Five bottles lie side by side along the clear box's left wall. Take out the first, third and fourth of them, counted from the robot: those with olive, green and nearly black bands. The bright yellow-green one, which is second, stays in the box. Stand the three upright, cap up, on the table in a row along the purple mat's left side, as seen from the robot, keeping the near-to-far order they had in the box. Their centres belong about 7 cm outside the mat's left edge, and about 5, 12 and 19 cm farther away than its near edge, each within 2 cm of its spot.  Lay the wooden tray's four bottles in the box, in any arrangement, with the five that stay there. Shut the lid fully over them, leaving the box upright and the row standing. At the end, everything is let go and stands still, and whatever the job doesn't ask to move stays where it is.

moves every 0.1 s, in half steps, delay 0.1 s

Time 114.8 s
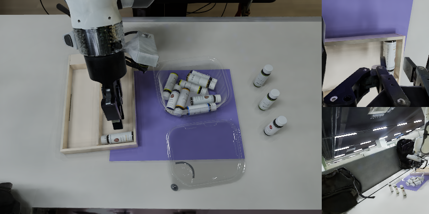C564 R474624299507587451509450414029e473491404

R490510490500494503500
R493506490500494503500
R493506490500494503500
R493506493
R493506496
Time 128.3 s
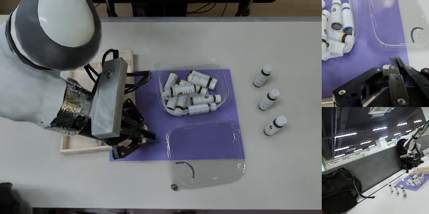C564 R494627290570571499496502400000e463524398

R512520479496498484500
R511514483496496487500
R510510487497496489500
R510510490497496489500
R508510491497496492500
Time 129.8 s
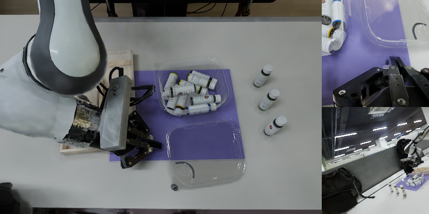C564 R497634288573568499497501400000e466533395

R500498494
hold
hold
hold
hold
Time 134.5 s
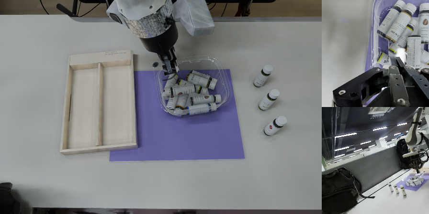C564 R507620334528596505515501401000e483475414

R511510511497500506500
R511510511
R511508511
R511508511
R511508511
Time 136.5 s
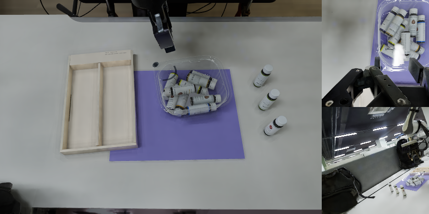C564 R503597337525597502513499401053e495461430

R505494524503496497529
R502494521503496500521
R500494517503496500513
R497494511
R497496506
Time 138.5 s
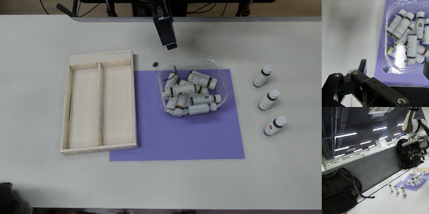C564 R504597341526597504515500401082e498460431

done
